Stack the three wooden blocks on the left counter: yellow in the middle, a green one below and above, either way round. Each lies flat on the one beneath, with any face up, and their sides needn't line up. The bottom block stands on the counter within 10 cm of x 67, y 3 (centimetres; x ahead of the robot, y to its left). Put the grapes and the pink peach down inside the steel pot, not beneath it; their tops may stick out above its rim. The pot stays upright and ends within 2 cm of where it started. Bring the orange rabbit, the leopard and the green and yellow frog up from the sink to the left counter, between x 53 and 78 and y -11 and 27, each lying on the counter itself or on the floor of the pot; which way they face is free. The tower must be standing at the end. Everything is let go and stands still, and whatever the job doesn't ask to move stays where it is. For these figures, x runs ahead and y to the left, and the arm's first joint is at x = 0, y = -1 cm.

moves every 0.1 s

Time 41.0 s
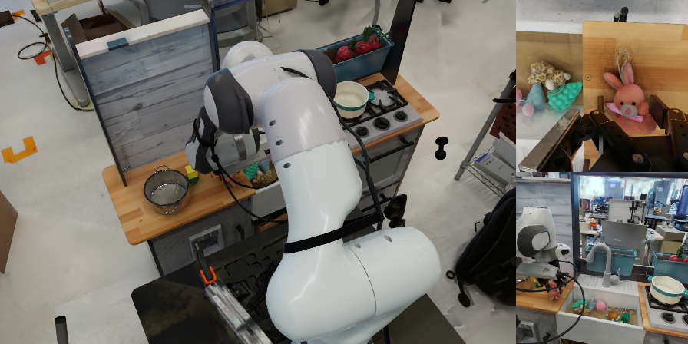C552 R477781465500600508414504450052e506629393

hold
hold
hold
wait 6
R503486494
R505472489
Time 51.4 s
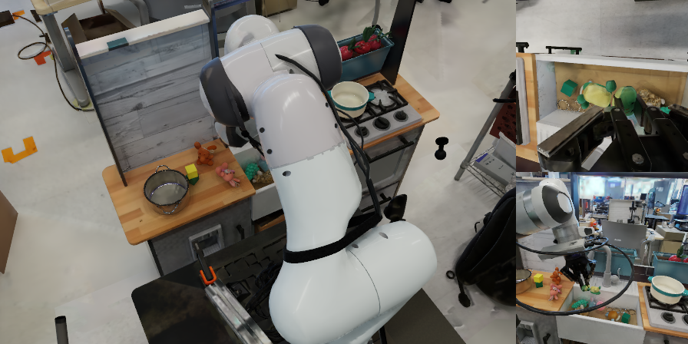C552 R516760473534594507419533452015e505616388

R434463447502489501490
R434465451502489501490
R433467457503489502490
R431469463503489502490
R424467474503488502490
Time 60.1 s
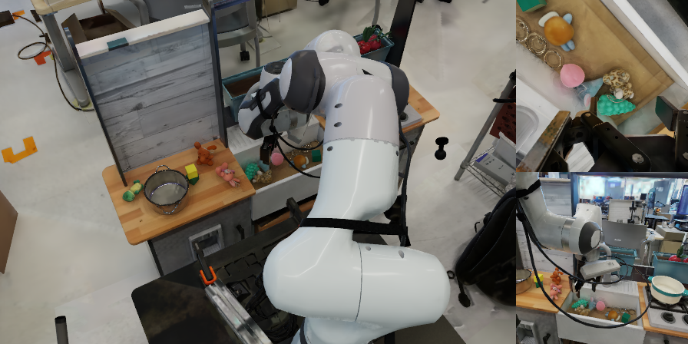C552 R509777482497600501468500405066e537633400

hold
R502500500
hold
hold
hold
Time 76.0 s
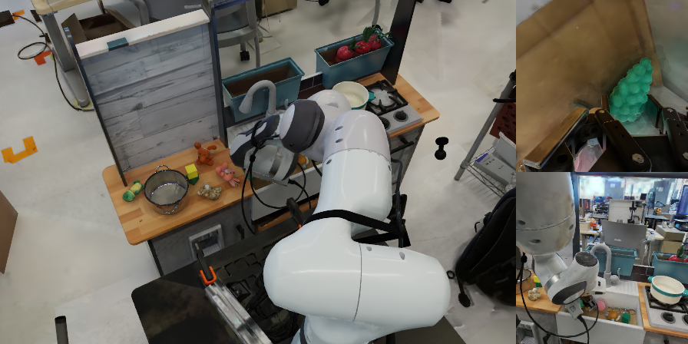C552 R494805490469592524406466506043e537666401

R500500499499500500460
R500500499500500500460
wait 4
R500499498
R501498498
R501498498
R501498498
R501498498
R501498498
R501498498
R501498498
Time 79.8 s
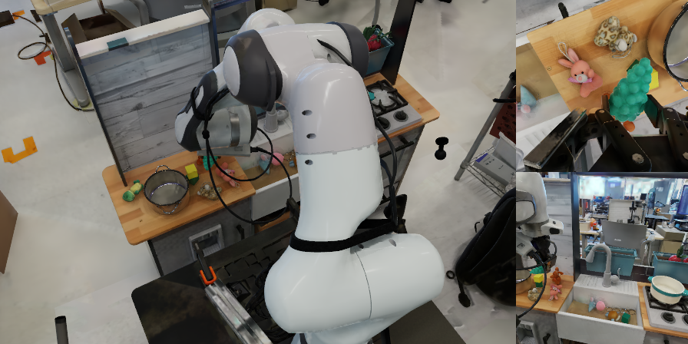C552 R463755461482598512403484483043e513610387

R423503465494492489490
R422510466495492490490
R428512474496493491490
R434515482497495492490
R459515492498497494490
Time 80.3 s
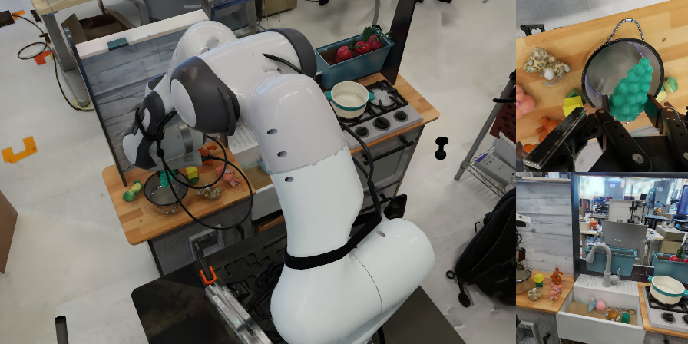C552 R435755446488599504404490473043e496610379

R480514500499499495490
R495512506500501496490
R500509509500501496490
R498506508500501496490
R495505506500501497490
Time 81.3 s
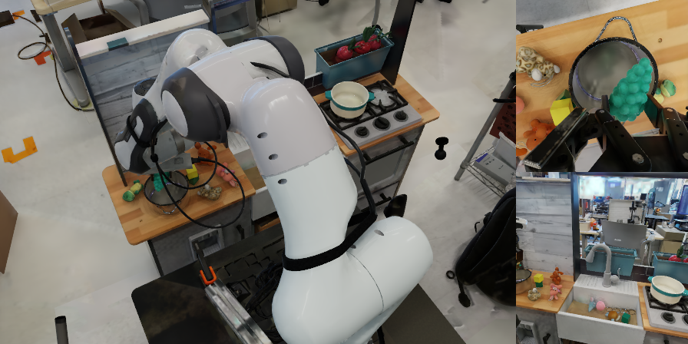C552 R432758446492600504404493473043e492614379

R499501502
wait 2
R501498499
R501498498
R501499498
R501499498
R501499498
R501499498
R501499498
R497512502
R494525505
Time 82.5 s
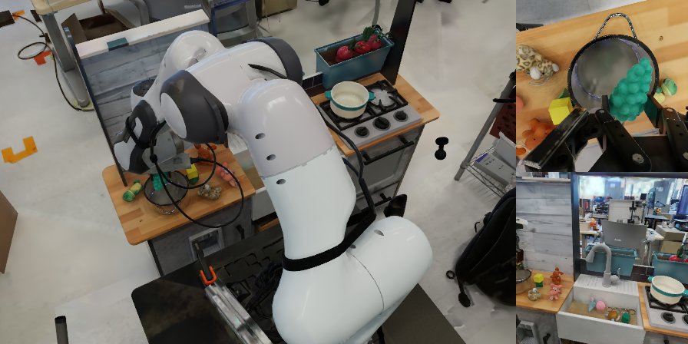C552 R432759446493600504404494474043e491616380

R493541506
R492553508
R491553510
R490548513
R491533512503500502490
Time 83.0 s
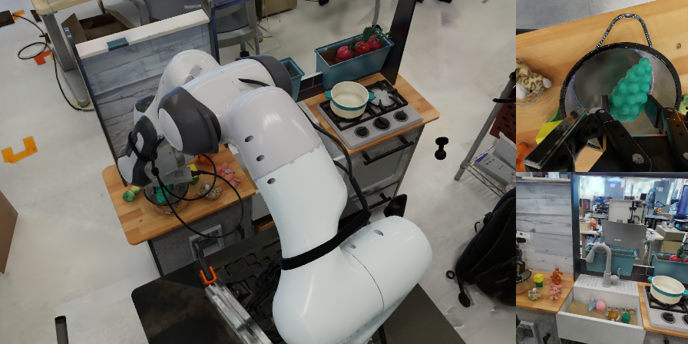C552 R432772445494600502404495474043e488626383

R493520510503500502490
R496511506503500502490
R498506503503500502490
R498504503503500502514
R499504503503500502511
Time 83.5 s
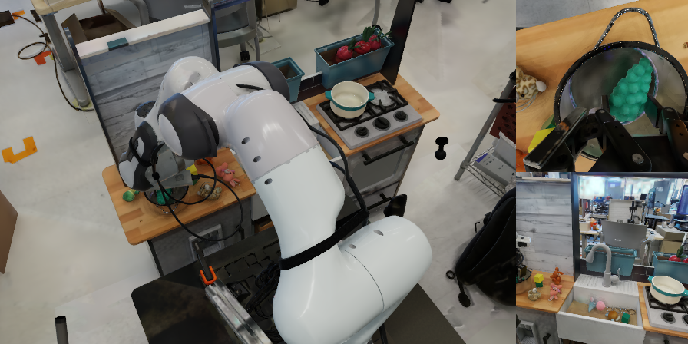C552 R431777446494600502404495474045e488629384

R499504502503500502511
R499505502503500502506
R499504502
R499504502
R500504502
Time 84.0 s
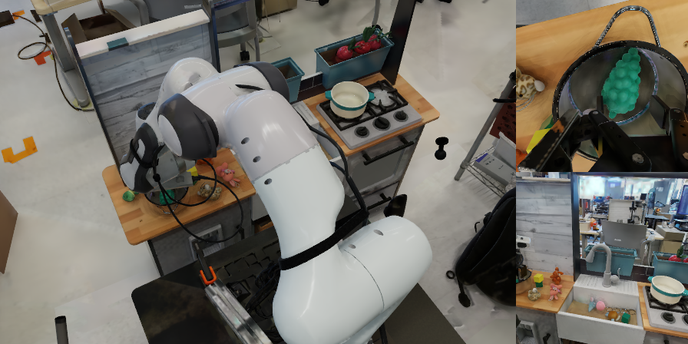C552 R431777446493600503404494474054e487630384

R500503501
hold
hold
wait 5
R505484497
R509469494
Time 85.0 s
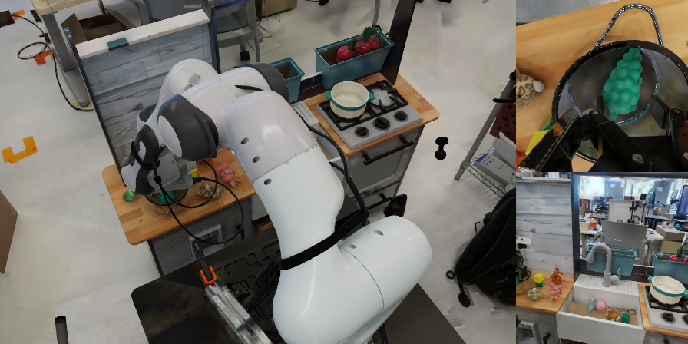C552 R431777447492600505404494474054e488629383

R517445499501496499500
R524424504502493499500
R542425513504490498500
R560433518504488498500
R577461520504485497500
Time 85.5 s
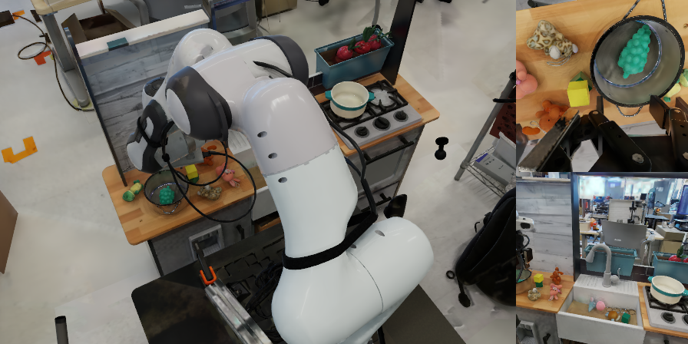C552 R440756454492599512406497466054e495614381

R585484521504484497500
R581497531505483497500
R573502540506482497500
R566506544507481498500
R562511545508481498500
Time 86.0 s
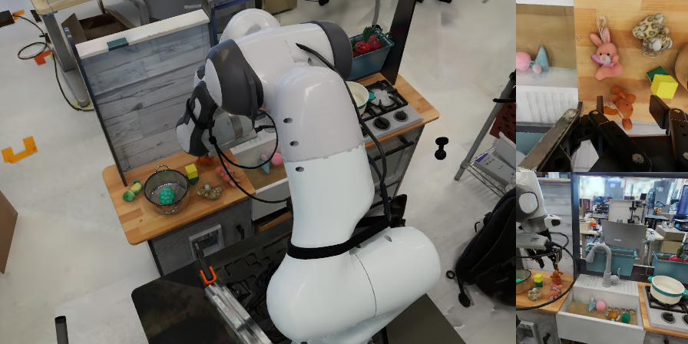C552 R472754469495598519414506449054e510610386

R561521544508481498500
R560528543508482498500
R560534544507482498500
R560536546507483498500
R561539547507484498500
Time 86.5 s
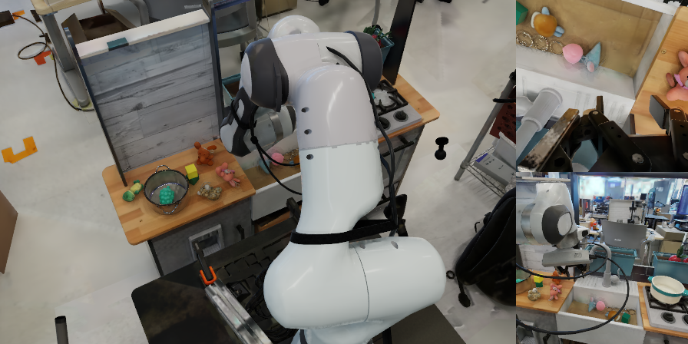C552 R498763483496596527427516433054e523619394

R561540548507485498500
R555540545506488499500
R549538541506490500500
R529527529505493501500
R511517518503495502500
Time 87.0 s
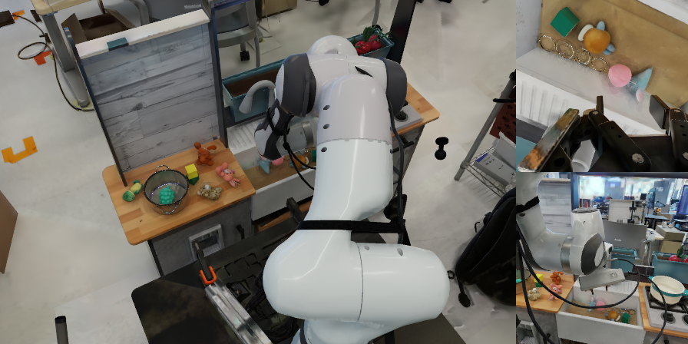C552 R519776493496595531436522426054e535633400

R498508512502497502500
R493501509502497502500
R494498509502498502500
R497499508
R499499507
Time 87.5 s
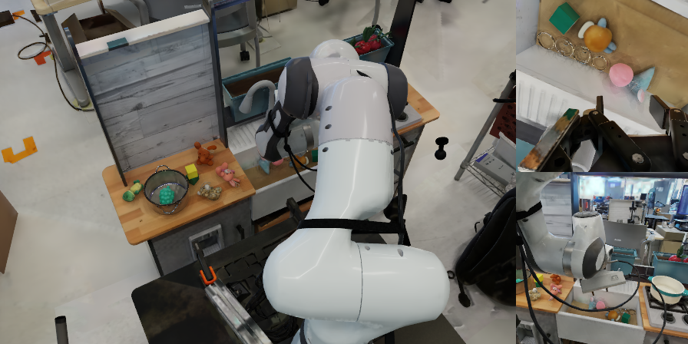C552 R518777494495595532436522426054e536635401

R499500507
R499500506
R500501504
R501502502
R501502501
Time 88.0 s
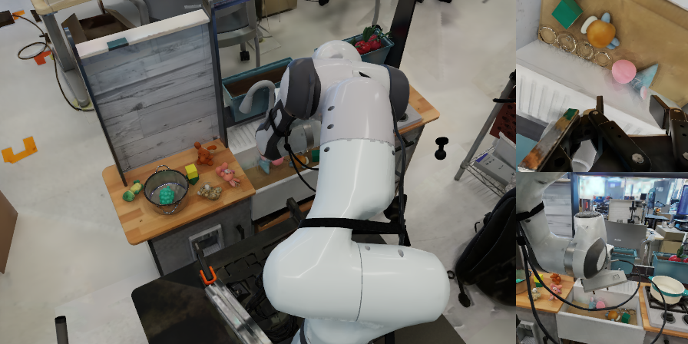C552 R518777496494594533437522425054e537636401

hold
hold
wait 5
R500510503499499500500
R499521506
R499535505499498500500
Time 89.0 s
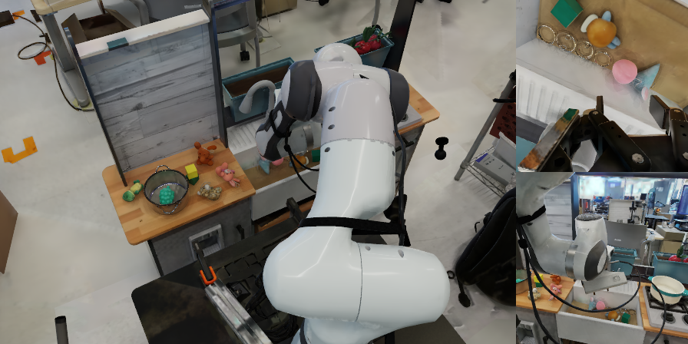C552 R517779497493594533438522425054e538639401

R500546502499497500500
R499550504
R498550508
R497547513
R496545517
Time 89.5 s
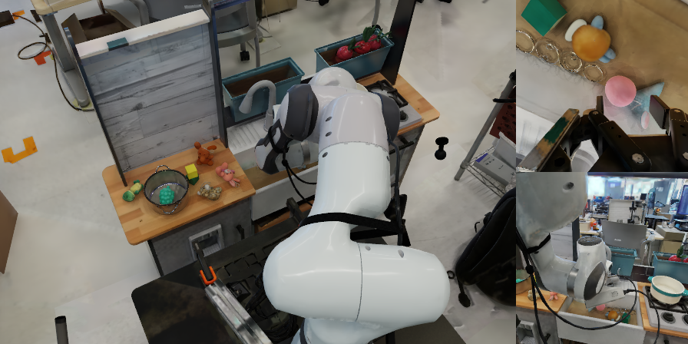C552 R517795497492594533440522423054e538654402

R497540517
R498535516
R499524512
R500514508
R501507504
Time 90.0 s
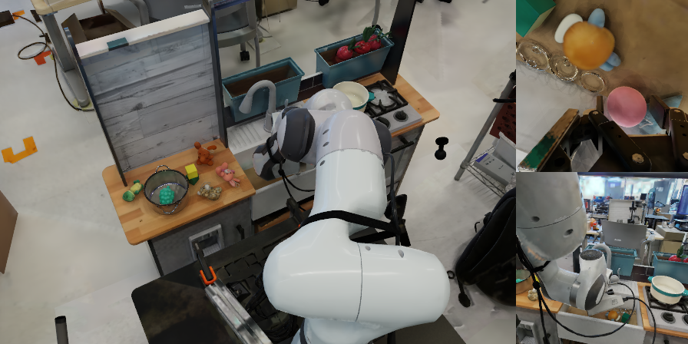C552 R516805500492594534440522423054e537667401

R501503501
hold
R500502499
R500502498
R500502498
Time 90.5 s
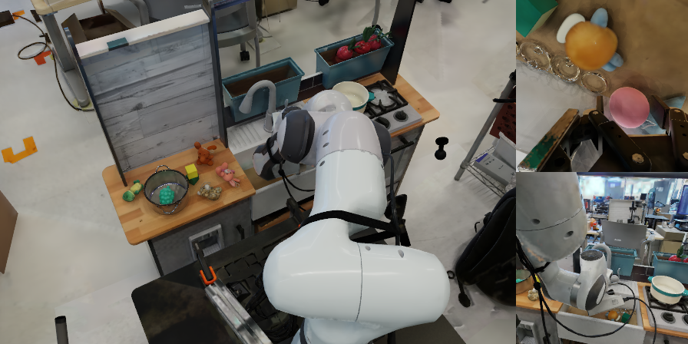C552 R516805501492594534440522423054e537668401

R500502499498499499460
R499501499498499500460
R499501500499499500460
R500501500500500500460
R501501500500500500463
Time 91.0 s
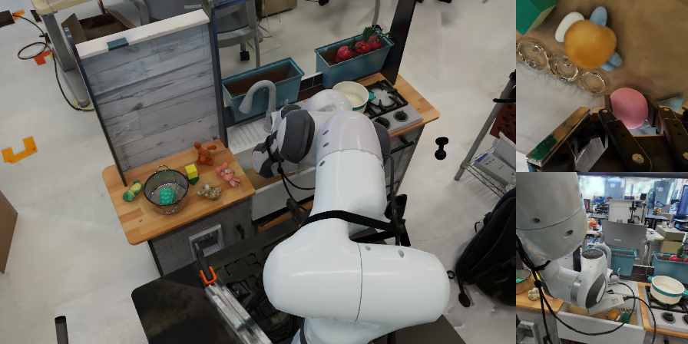C552 R516805501492594532440521423037e537668401

R501501499500500500463
R501501499500500500463
hold
hold
hold
hold
R501500499
R501499499
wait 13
R502482495
R503466491
R502441486500502500490
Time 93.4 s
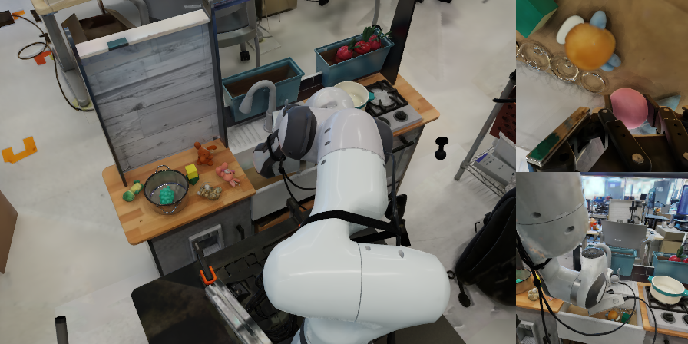C552 R516803500491594532440521423037e537663401

R500420483499504500490
R493413471496512502490
R486415459493520504490
R477427447492528505490
R469439441491532506490
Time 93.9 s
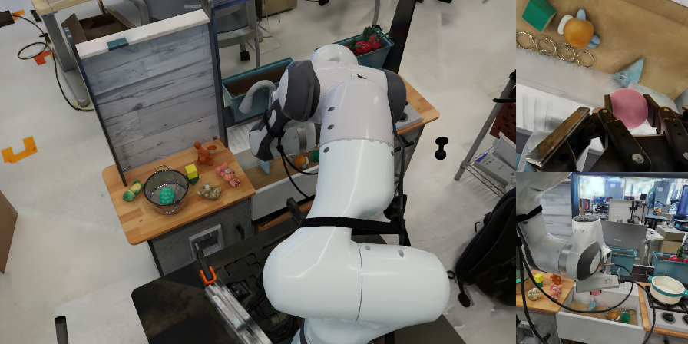C552 R511778491491595529427514433037e535636400

R462450442491535506490
R458457447492537506490
R456462453492539505490
R456465458492541505490
R454469463492541504490
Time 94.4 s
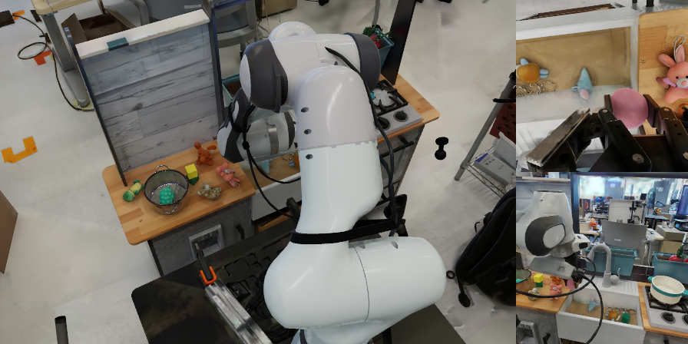C552 R494767473494598521405500469037e519618393

R452471466492542504490
R447470475492542503490
R441468483492542503490
R439474482492541502490
R437480479493541502490
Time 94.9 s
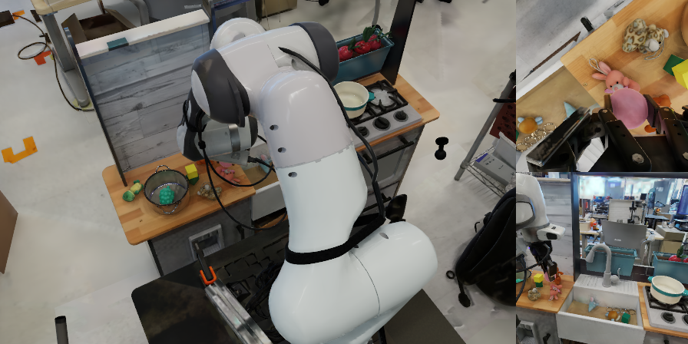C552 R475760461497599512402495518037e502610383

R436486478494540501490
R434490478494540500490
R430492481495538500490
R425494484495536500490
R428502492497531499490
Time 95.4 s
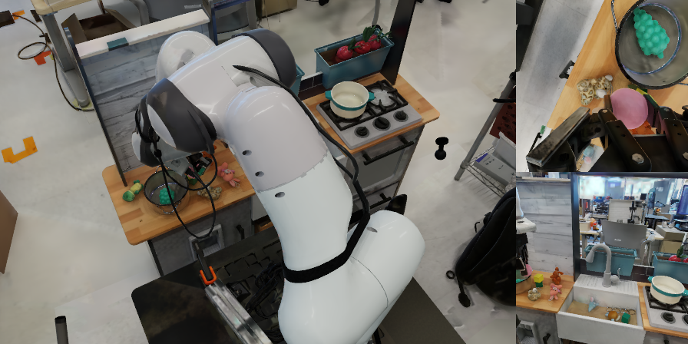C552 R451757448500600504419498559037e488610373

R433509499497526499490
R456511505499518498490
R476510508500511499490
R489506510501507499490
R492501510501505499490
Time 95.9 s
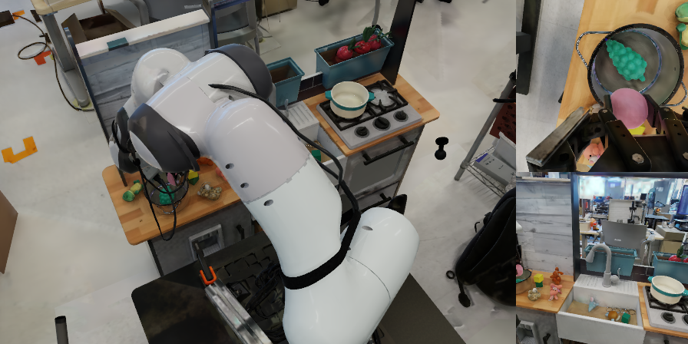C552 R441760446502600502429500571037e481615370

R490497509501504500490
R487496508501504500490
R486496507501504500490
R486496507501504500490
R488497506
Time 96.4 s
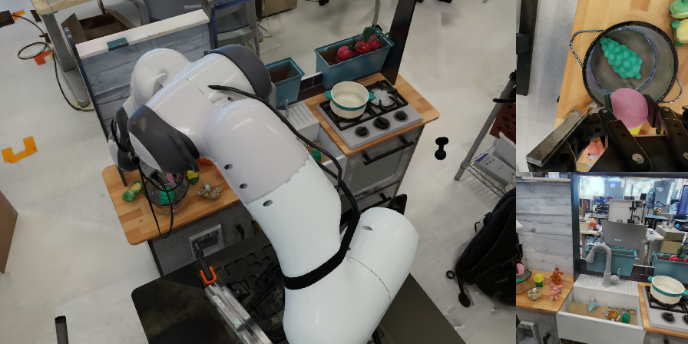C552 R440760447501600502431499572037e480616370

R492499503
R496501502
R500502501
R502502500
R502500500
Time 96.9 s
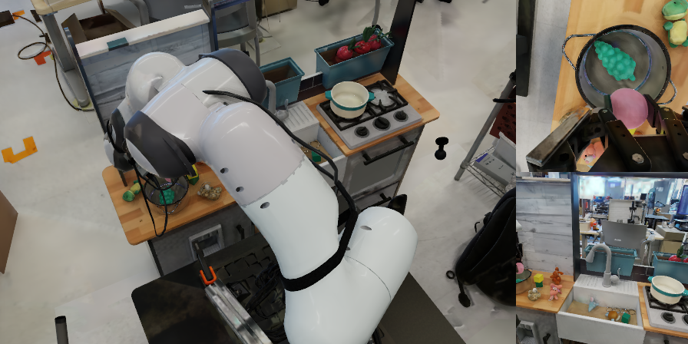C552 R438760448502600503432499574037e479617369

hold
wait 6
R498509503
R496519506
R496530506
R497540506
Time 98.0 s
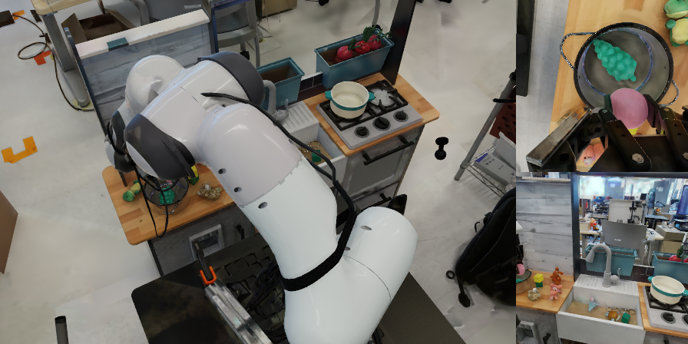C552 R438763449503600502432500574037e478620370

R496541506
R495537507
R495526506
R496517505
R498510502501499503490
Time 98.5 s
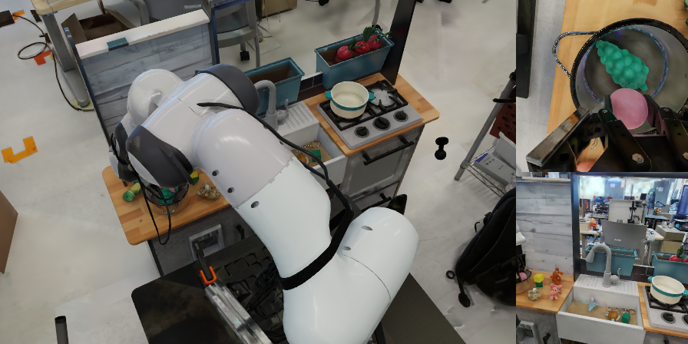C552 R439772448504600501432502574037e477627373

R500507500501499503490
R500506501502499503514
R500505501502499503511
R499505501502499502511
R499505500502499502506
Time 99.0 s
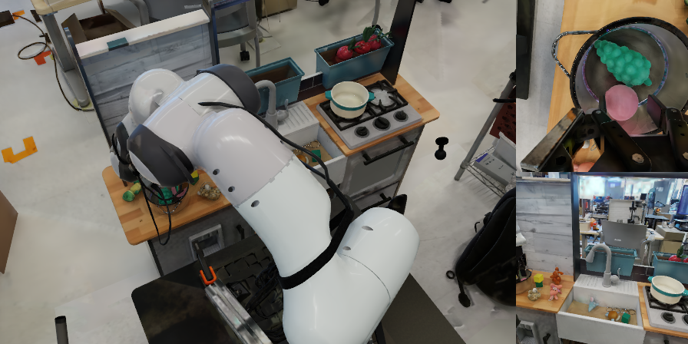C552 R439773448504600501433502574049e477627373

R499505500
R499505500
R500505499
R501505499
R501503500
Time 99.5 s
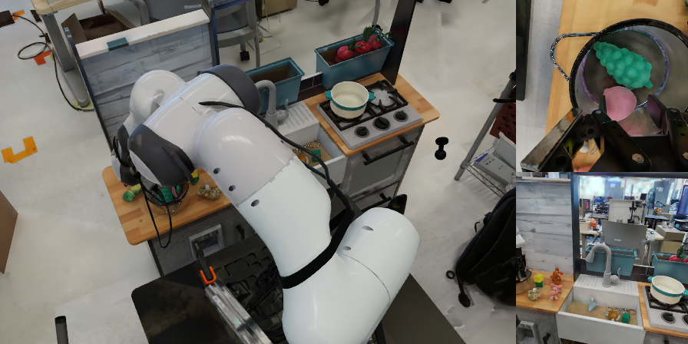C552 R439774448502600502433500574048e477628373

hold
hold
R499498501
R499498500
R499498500
R499498500
R499498500
R499498500
R499498500
R499498500
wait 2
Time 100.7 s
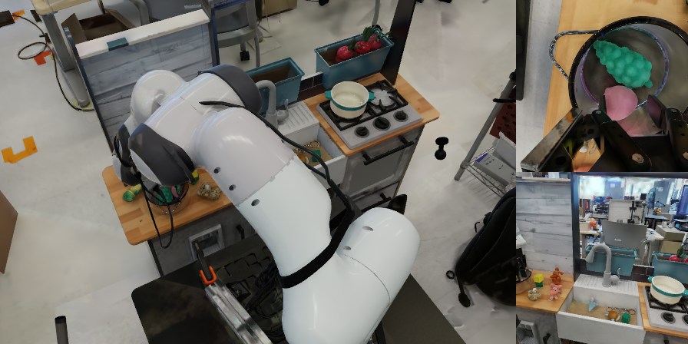C552 R439774449502600503432499573048e477627373

hold
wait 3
R503485496
R506471492
R515448498500498499500
R524430504500495499500
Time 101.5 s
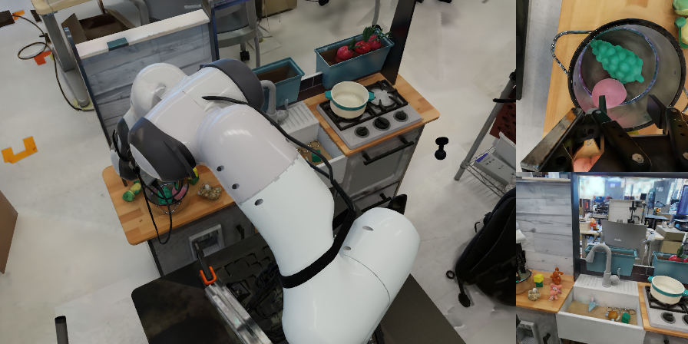C552 R439767450500600504432497573048e479623373

R546436512501492497491
R564448516502489496491
R579473517503486495493
R585492519503484494500
R586507522505482494500
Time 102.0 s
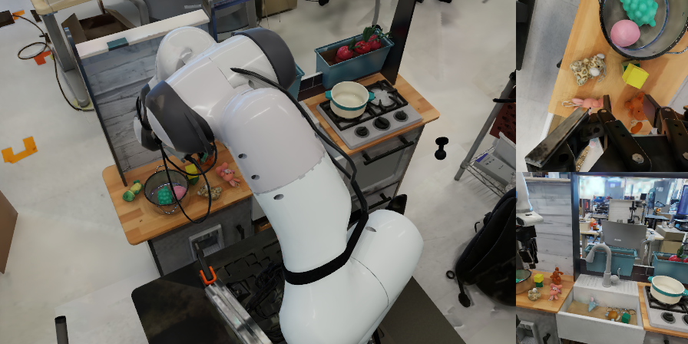C552 R460752459502600507422497562039e489609373

R583515524506481494500
R574514530507480495500
R567511537507480495500
R564512541507479495500
R564515543507479494500
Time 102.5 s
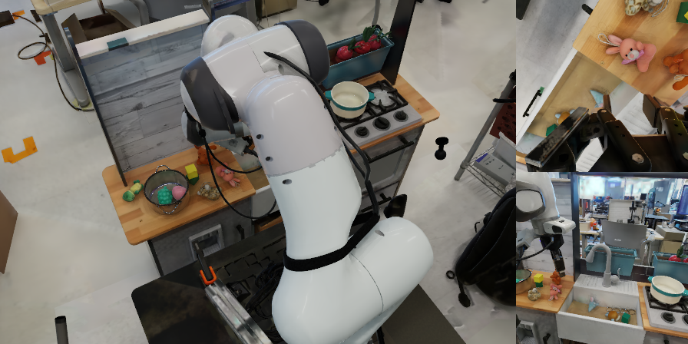C552 R489755471505599515410498543039e501610382

R565521542507479494500
R566526542507479493500
R567530541507479493500
R567532540507479493500
R567534540507480493500
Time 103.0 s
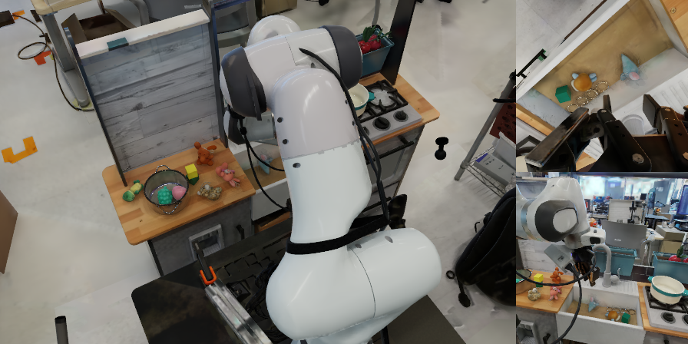C552 R515761484508597523402503520039e515617392

R568535541507481493500
R568536541506483494500
R569538540506484494500
R562537537505486495500
R555536534505488496500
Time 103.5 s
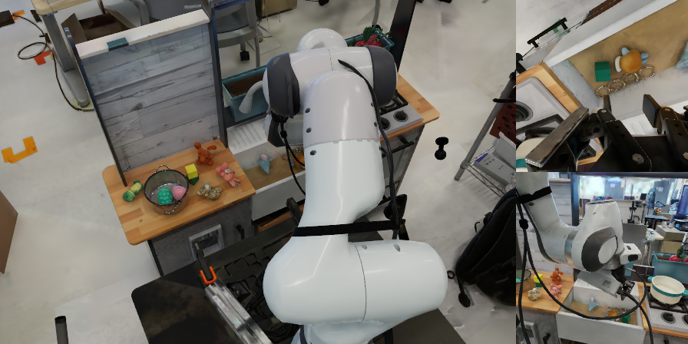C552 R542771495510595529400509502039e530629399

R533528524504492497500
R514520515503494498500
R500513510503496499500
R494508507502496499500
R495506506502497499500
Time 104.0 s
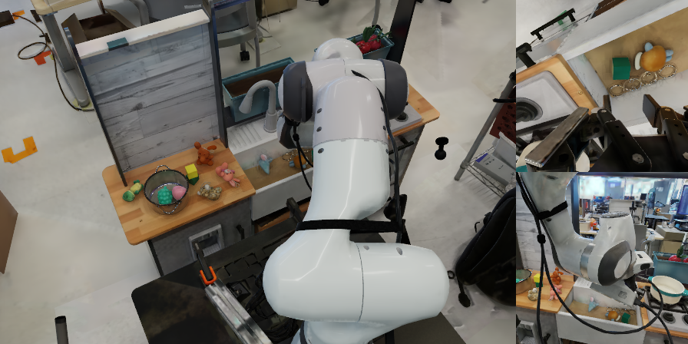C552 R549775498509595531401510498039e536636401

R498506505502497499500
R500507504502497499500
R500507504501497499500
R500507503
R501506503
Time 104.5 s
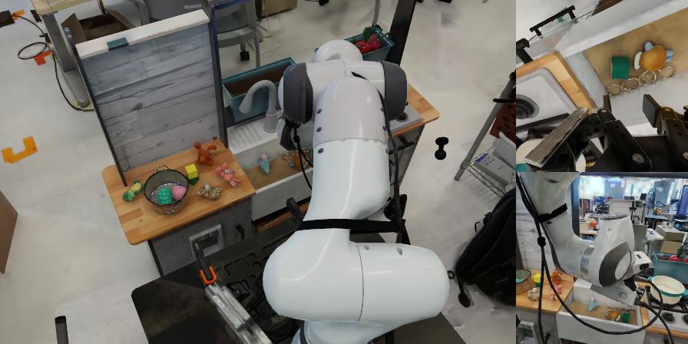C552 R548777499509594532401511495039e537637401

R501503502
hold
hold
hold
hold
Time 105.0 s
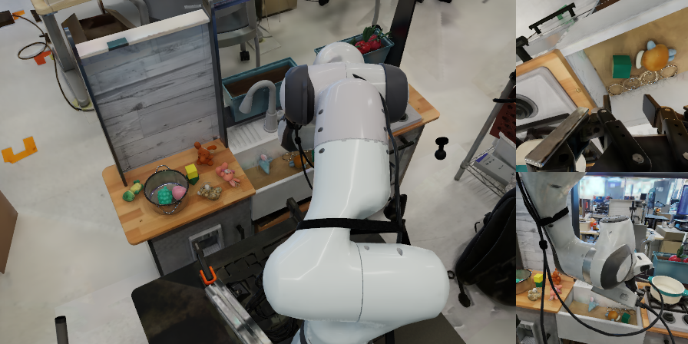C552 R548777500509594533401511495039e537638401

hold
hold
hold
hold
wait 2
R498510502500504500509
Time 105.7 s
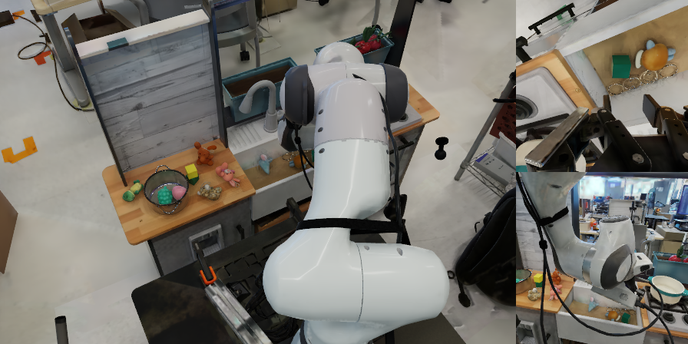C552 R548777500509594533401511496040e537639401

R496521505500506501509
R495531508500509501507
R496540510500512501500
R501544512500511500500
R505545514500509499500
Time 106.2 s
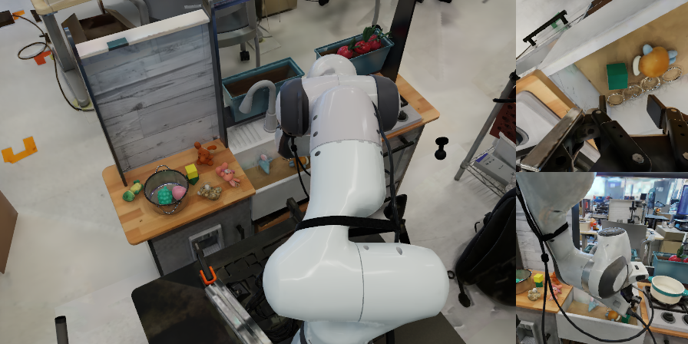C552 R547787500510594532401508507048e536647402

R506544516500506499500
R505543518500504499500
R504537518
R504532517
R503522513
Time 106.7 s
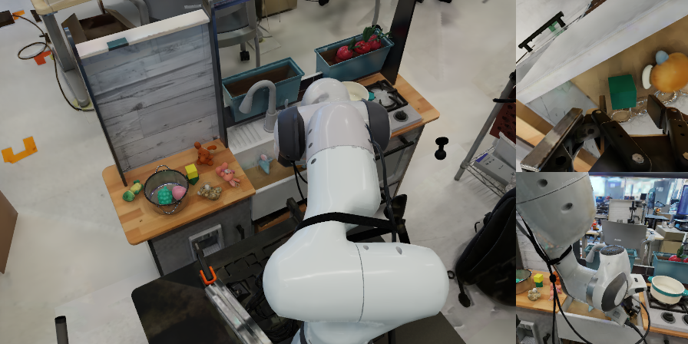C552 R548799504511594532401508511048e535662402

R503514509
R502508506
R501505503
R500503502
R501503501
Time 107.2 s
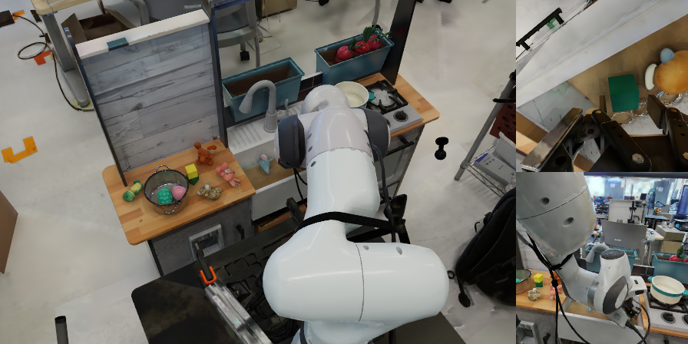C552 R548801505511594533401508511048e536667401

R501503500499501499460
R501504500499501499460
R501504500499501499460
R500504500499500499463
R499503500499499499471
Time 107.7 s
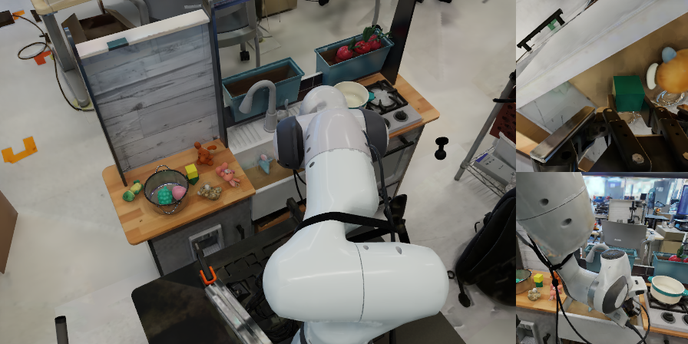C552 R549802506512594532401508512029e535667401

R499503499499499500471
R499502499499499500471
R500502498
R500502498
R500502498
